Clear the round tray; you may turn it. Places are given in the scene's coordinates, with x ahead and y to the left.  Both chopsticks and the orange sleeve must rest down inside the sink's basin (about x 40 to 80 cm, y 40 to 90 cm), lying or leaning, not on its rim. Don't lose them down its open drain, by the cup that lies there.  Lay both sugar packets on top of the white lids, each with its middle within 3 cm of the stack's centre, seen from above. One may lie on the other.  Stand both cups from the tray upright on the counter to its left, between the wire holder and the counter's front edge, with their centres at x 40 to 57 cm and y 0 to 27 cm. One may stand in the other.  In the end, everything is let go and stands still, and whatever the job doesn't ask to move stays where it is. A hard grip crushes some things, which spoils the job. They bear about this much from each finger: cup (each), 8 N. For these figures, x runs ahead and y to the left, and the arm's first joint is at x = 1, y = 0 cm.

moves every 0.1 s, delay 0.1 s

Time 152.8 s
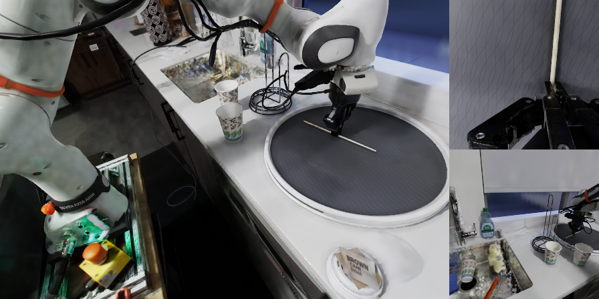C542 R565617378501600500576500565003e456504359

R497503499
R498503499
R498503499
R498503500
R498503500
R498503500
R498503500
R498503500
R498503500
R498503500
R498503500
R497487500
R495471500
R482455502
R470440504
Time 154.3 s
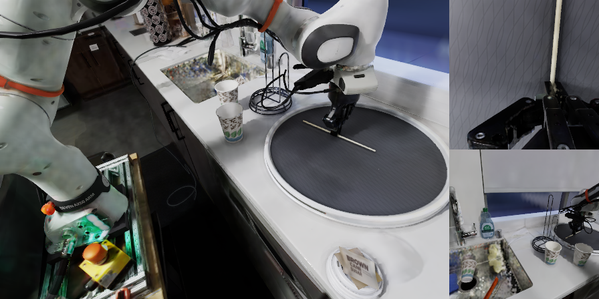C542 R564616378501600500577499564003e455502359

R454432506
R442429507
R452447505
R449452506498501501497
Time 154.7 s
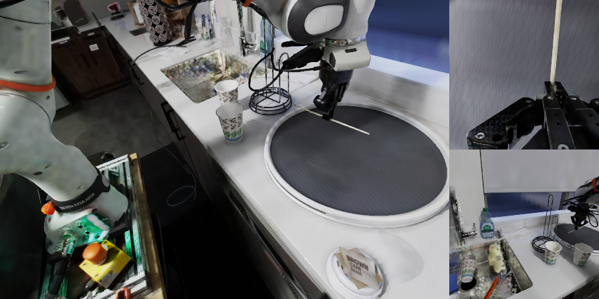C542 R555600380501600502576498565003e446490357

R447454507497502501497
R447458511497501501497
R449460515
R454464515498500500497
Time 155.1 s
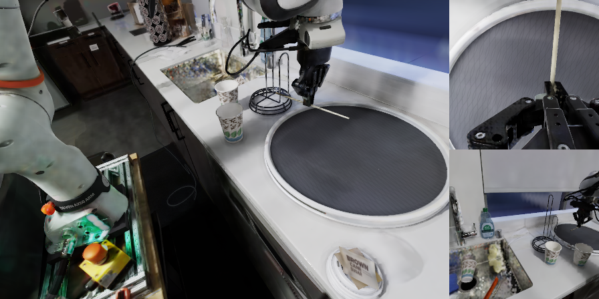C542 R542589383500600502574498567003e434480354

R457470518499497500497
R458474521499494500497
R460477523499492499497
R462481527499491499497
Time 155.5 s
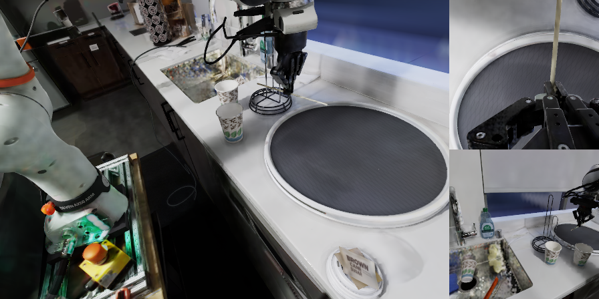C542 R530583390500600502570498571003e424474352

R463483530500490498497
R465485532500489498497
R476487522500492497497
R478488523500492497497
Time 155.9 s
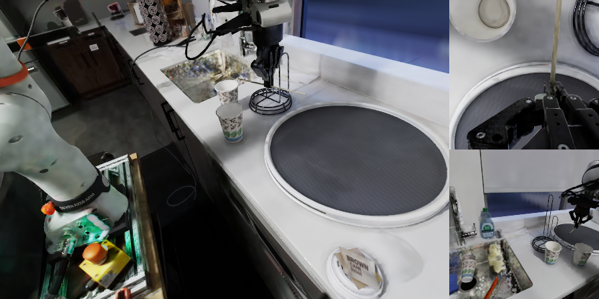C542 R518581400499600503562498578003e418471351

R478488524501491497497
R475488530501490497497
R480488524501492497497
R479488526501492497497
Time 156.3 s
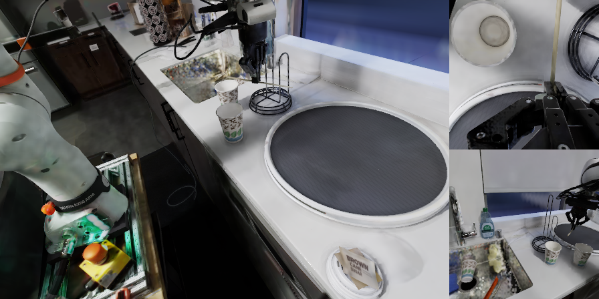C542 R511580406500600504555497583003e414469351

R478488528501491497497
R475489532501490497497
R482489526501492497497
R482489527501492497497
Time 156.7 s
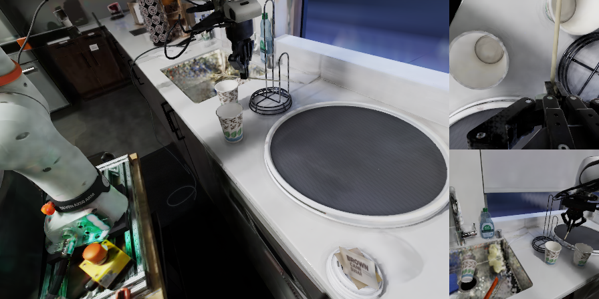C542 R502580416500600505546496589003e411468351

R481490529501491497497
R478490534501489497497
R484490527501492497497
R484491530501492497497
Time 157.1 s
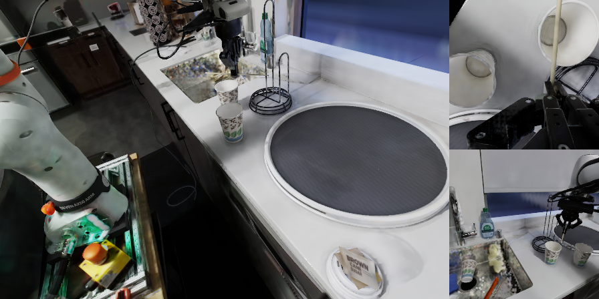C542 R495580425501600506537494593003e409468352

R485492532501491497497
R482493537501489497497
R488493529501492497497
R489495532501494497497
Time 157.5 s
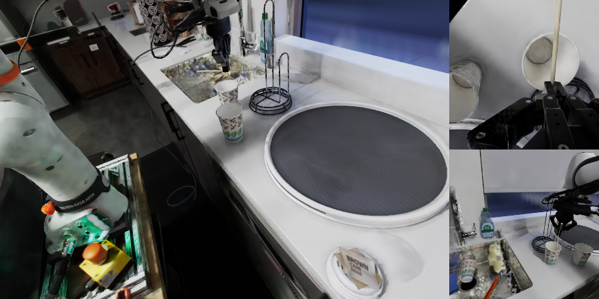C542 R488579434501600507527493596003e408468353

R490497535501495498497
R488499542501495498497
R494499535501497498497
R495499539
